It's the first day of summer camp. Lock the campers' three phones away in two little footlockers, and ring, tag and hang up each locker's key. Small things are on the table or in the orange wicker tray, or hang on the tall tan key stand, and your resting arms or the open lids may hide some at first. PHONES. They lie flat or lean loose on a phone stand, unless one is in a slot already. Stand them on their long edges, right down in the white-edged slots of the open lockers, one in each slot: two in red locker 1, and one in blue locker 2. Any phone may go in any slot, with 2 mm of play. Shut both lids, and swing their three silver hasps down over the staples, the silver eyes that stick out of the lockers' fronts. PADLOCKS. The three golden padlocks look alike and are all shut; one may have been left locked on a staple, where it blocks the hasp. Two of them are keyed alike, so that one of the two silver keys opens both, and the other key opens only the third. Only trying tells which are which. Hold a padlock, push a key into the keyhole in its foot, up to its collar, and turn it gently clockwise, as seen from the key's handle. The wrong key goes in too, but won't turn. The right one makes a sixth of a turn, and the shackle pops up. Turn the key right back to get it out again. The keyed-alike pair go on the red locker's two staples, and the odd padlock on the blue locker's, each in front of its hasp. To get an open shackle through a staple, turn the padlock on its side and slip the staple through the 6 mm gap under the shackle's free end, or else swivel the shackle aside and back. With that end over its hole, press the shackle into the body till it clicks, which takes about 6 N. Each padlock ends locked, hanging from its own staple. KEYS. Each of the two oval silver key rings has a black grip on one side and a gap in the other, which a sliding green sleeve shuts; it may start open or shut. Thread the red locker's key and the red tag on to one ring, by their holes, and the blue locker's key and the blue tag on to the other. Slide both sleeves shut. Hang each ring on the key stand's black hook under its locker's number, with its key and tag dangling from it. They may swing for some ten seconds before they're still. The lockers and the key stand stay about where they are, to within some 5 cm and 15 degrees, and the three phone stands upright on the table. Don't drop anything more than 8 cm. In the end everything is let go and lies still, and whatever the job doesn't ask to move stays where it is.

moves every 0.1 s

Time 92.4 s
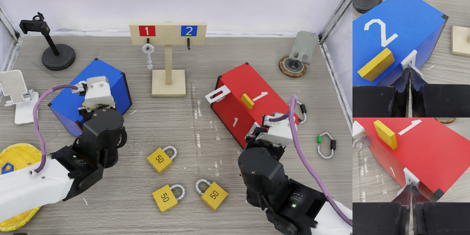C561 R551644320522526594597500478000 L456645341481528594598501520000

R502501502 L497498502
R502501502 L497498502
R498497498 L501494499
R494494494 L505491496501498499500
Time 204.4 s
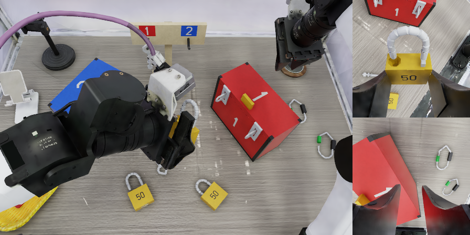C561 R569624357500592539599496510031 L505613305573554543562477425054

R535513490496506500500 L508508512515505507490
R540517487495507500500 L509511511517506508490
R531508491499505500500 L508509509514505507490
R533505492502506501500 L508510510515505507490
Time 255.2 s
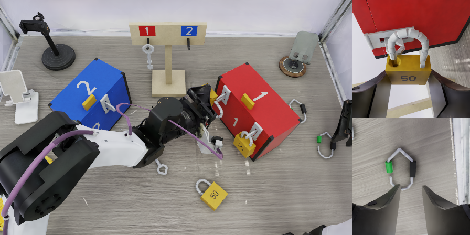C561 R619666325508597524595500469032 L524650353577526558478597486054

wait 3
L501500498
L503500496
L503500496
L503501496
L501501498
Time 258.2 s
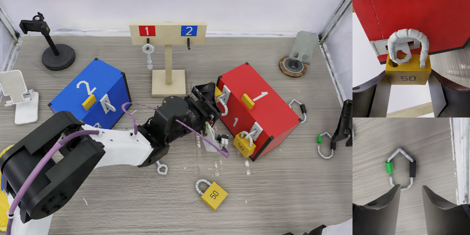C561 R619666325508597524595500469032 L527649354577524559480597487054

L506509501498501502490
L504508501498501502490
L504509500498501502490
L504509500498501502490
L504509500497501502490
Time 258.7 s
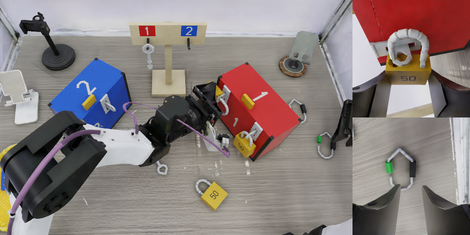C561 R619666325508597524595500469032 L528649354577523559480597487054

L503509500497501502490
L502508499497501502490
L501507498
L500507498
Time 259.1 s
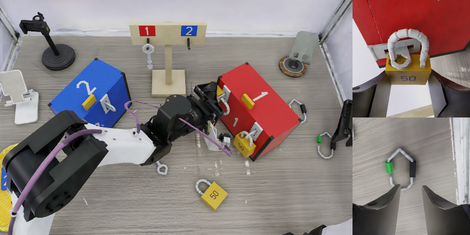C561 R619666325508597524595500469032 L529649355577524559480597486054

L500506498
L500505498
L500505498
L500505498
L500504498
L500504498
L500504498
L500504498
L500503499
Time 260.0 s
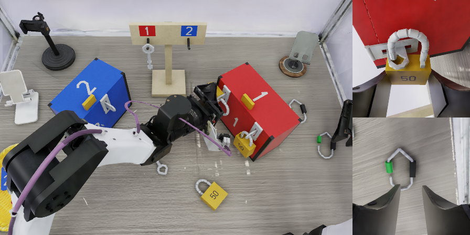C561 R619666325508597524595500469032 L529650355577526559479597485054

L500503499
L500502499
hold
hold
hold
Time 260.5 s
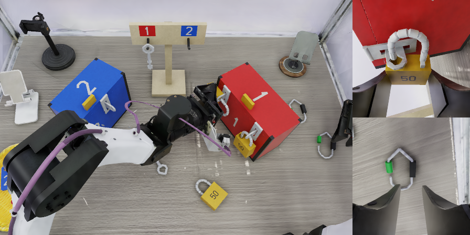C561 R619666325508597524595500469032 L529651355577526558479597485054

L500501500
L500502500
L500502500
hold
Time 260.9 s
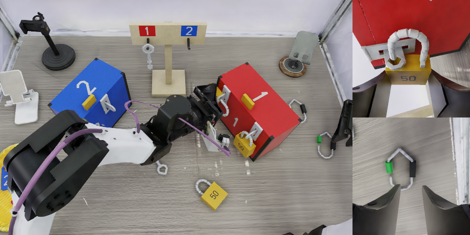C561 R619666325508597524595500469032 L529651355577526558479597485054

hold
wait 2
L498500502
L496500504501499500490
L494500507
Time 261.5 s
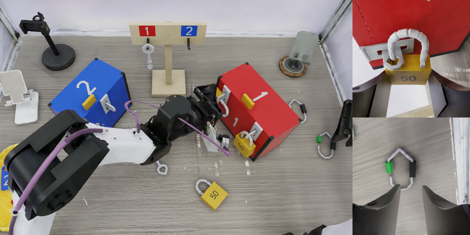C561 R619666325508597524595500469032 L529652355578527557478596485054

L491499509501497500490
L491497509501497500490
L490496512502497500490
L489495514502497500490
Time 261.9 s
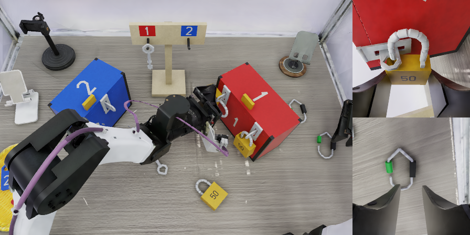C561 R619666325508597524595500469032 L529653355579527556478596484054

L489495515502497500490
L490495516502497500490
L491493518503497500490
L491491518503496500490
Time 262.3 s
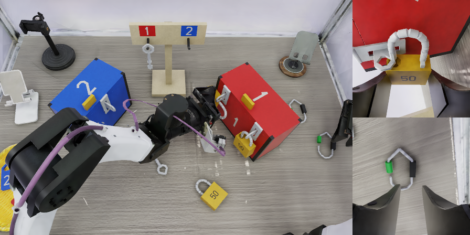C561 R619666325508597524595500469032 L528655355580529553477596482054

L491488518504496499490
L491483518505495499490
L492481518506494498490
L491481518506494498490
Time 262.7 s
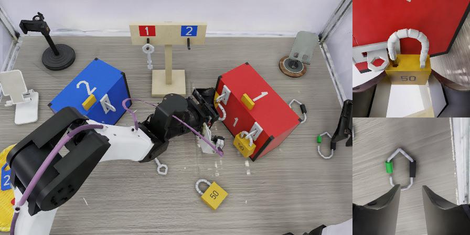C561 R619666325508597524595500469032 L528656354580530551476595482054

L491481519506493498490
L491482518506494498490
L491485516505494498490
L492486514504494498490
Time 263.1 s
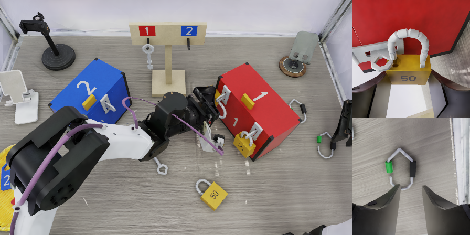C561 R619666325508597524595500469032 L529655355581530551476596483054

L492486513504494498490
L493487513504494498490
L492487512503494498490
L493487512503494497490
L494487509503494497490
L495487507503494497490
L496486504504493497490
L497486502504493497490
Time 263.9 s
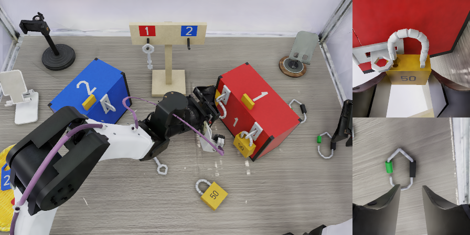C561 R619666325508597524595500469032 L529655355580530552475595484054

L497486502504493497490
L498486500503493497490
L500485497503494497490
L500484497503495497490
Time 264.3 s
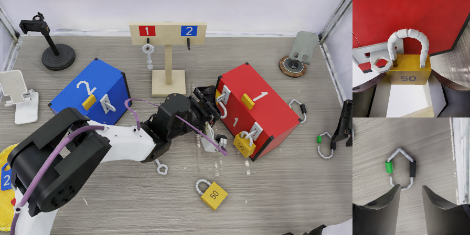C561 R619666325508597524595500469032 L528655356578530555474595484054

L500483497503496496490
L501483497502497496490
L501483497502498496490
L501483497502498495490
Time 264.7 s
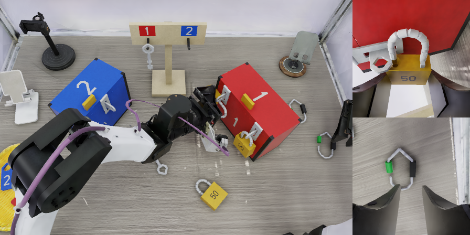C561 R619666325508597524595500469032 L528655356576530557474595484054

L502483496502499495490
L502483496502499495490
L502483497502499495490
L502483497502500496490
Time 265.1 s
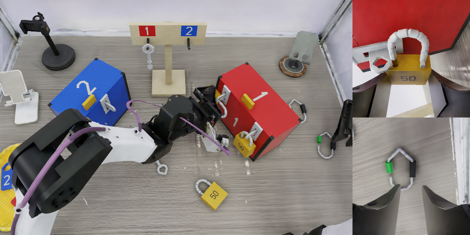C561 R619666325508597524595500469032 L528655356576531558475595483054

L502483497503500496490
L502483497503501496490
L502484497503501496490
L504485498503502497490
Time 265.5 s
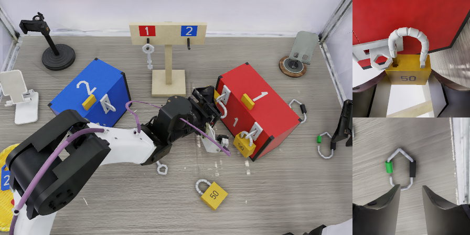C561 R619666325508597524595500469032 L527655355575531559475595482054

L505485499503502497490
L505486500503502497490
L506486500503502497490
L505488499503502497490
L505490499503502497490
L504493498503502497490
L504496498504502497490
L504496498504502497490
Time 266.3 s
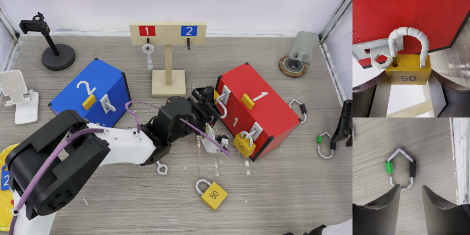C561 R619666325508597524595500469032 L527655355575530559476595482054

L504497497503502497490
L505499496503502497490
L506500495503502497490
L506500495503502497490
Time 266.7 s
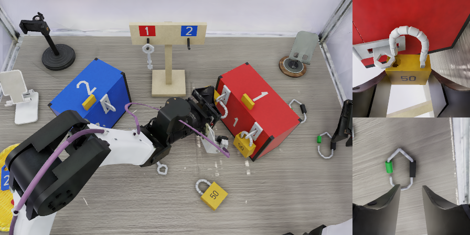C561 R619666325508597524595500469032 L528651355576525560479597486054

L505501496502502498490
L502522494496502504490
L502533493494502507490
L502533493494503507490
L502533493494503507490
L502533494494502506490
L502532494494502506490
L501532495494502506490
L500531496494502506490
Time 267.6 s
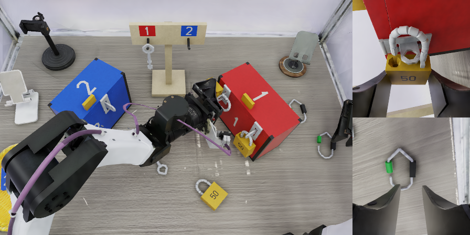C561 R619666325508597524595500469032 L528646355577519561484598490054

L500530496494502506490
L499527496495501506490
L498520497496501505490
L498513498497500504490
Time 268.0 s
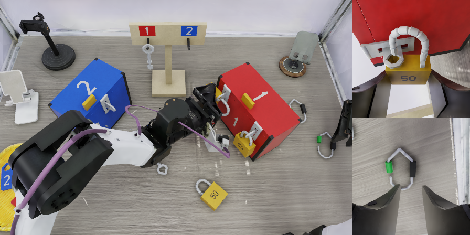C561 R619666325508597524595500469032 L528652355577523560481597487054

L498509498498500503490
L498507498498500502490
L499505498
L499503499
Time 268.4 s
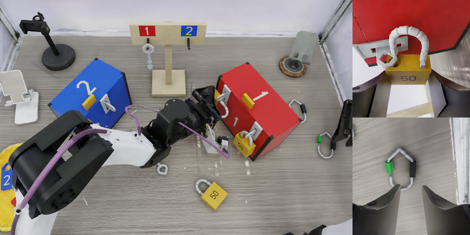C561 R619666325508597524595500469032 L528654355576525560479597486054

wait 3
L500498500
L500496500
L500495500
L501493500
L501492500
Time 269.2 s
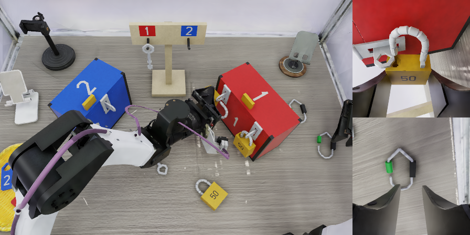C561 R619666325508597524595500469032 L527654354576526559478596485054

L501489500
L501485500
L501483501
L501482501
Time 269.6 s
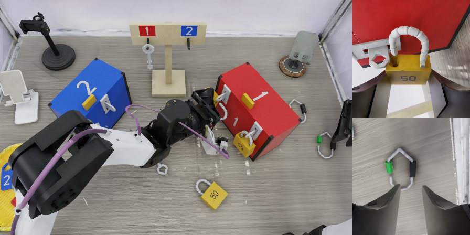C561 R619666325508597524595500469032 L527656354576529559477596483054

L502480501502500498490
L502479501503500497490
L502478501503500497490
L503476502504500497490
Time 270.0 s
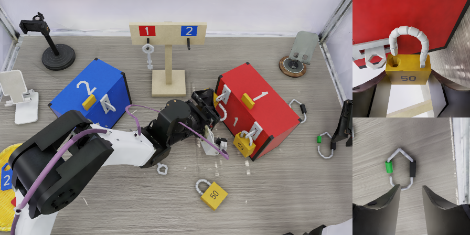C561 R619666325508597524595500469032 L527657354575530559476595482054

L502477502504500497490
L503478502504500496490
L503482502503500497490
L503489502502500498490
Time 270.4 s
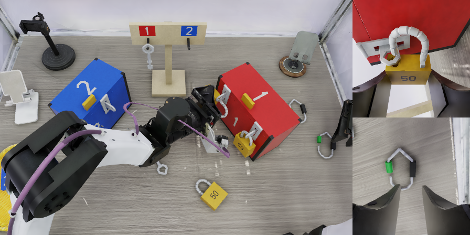C561 R619666325508597524595500469032 L527652354576528559477596484054

L503495501
L502496501
L502497501
L502498501
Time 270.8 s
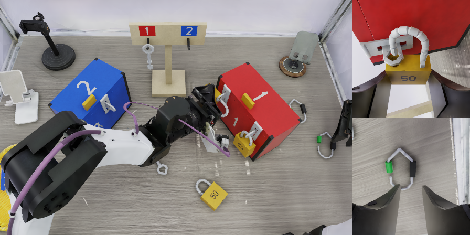C561 R619666325508597524595500469032 L527651354576527559478596484054

L501498501
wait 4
L498501502
L496501504
L495501505500499500490
L493501507
L492501507500498500490
L493501507
L493501507
L493501507
L493501507
L493501507
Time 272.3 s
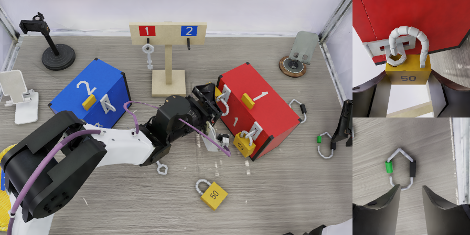C561 R619666325508597524595500469032 L527651355576526560478596485054

L493501507
L495501504
L498502501
L501502499
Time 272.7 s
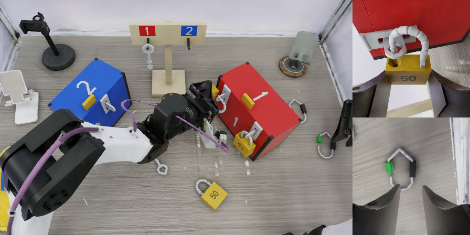C561 R619666325508597524595500469032 L525650357575526561479597485054

L501502498
L501503498
L501503498
L501502499
L501502499
L501502499
L501503499
L501502499
L500502499
L500502500
L500502500
L500502499
L500502500
L500502500
L500502500
L500502500
L500502500
L500503503
L501503505500502500490
L502503507
L503504509500504500490
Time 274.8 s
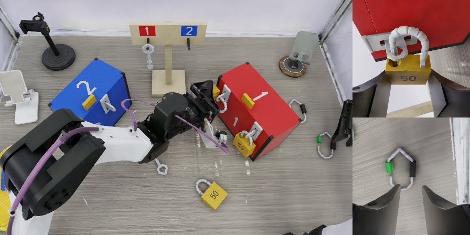C561 R619666325508597524595500469032 L526650357576525559479597486054

L502505512499503500490
L501504513499503500490
L500503511
L499502509
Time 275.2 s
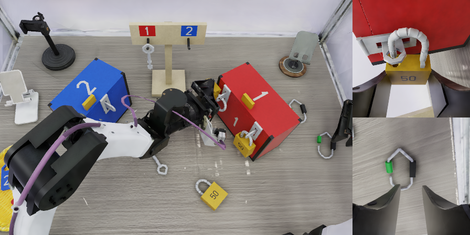C561 R619666325508597524595500469032 L527651359579526556479597486054

L498501507
L498501507
L498501507
L498501506
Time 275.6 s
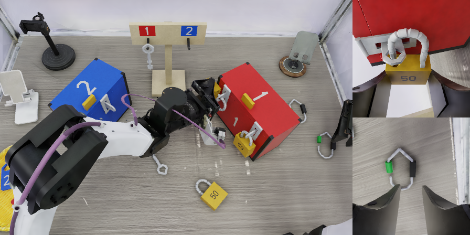C561 R619666325508597524595500469032 L527651359579526556479597486054

L497501504
L498501502
hold
hold
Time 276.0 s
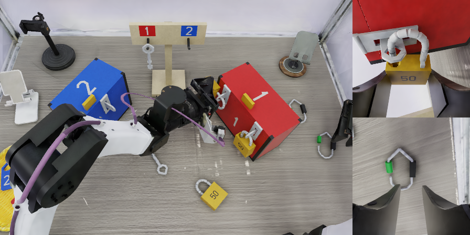C561 R619666325508597524595500469032 L527651360578526557479597485054

hold
L497503501497499499490
L495504503494498497490
L493507504489497495490
L491509505485495492490
L493511502480495489490
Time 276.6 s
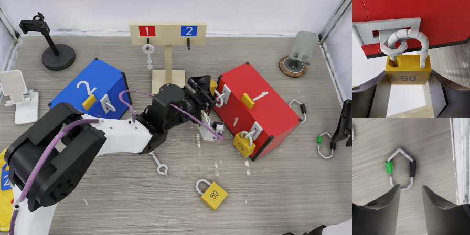C561 R619666325508597524595500469032 L525652362577526558482596480054

L497513498477495487490
L499515494474495486490
L501516492473495485490
L501516491473495485490
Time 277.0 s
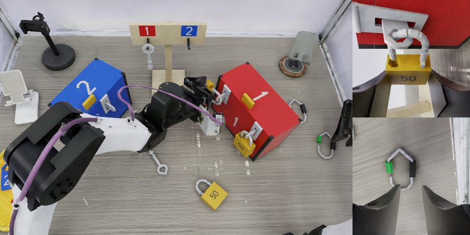C561 R619666325508597524595500469032 L524655362577528558497591459054

L501516490472495485490
L502515489472495485490
L503514487472495485490
L504513487472494485490
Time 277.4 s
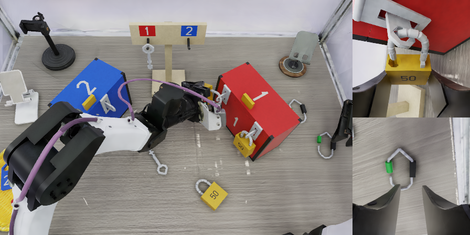C561 R619666325508597524595500469032 L524658361577530556512579440054

L504512486472494484490
L505511485472494484490
L504511485473494484490
L505510484473494485490
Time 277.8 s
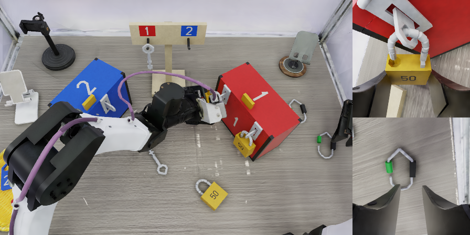C561 R619666325508597524595500469032 L525661358578532554527562426054

L506510483472494485490
L507509481472494485490
L508507481472494485490
L508506480472494485490
